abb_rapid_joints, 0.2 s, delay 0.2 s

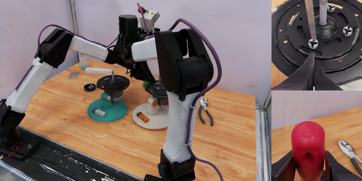R joints 43 93 70 22 72 0, 410 -143 309, 88 -48 -2, -48 -88 3, 28. L joints -30 136 106 4 72 27, 414 -110 152, -23 -96 -13, -97 24 -2, 0. Camera -369 -308 585, 81 28 -52, 33 -94 1
T_ROB_R: MoveAbsJ [43.0,93.3,69.7,21.7,71.9,-0.1], vmax, fine, tool0;
T_ROB_R: g_MoveTo 28.2;
T_ROB_L: MoveAbsJ [-29.7,135.5,105.7,3.7,72.4,27.0], vmax, fine, tool0;
T_ROB_L: g_MoveTo 0.0;

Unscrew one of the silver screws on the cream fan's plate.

T_ROB_R: MoveAbsJ [42.9,94.4,69.7,21.5,71.9,0.6], vmax, fine, tool0;
T_ROB_R: g_MoveTo 0.0;
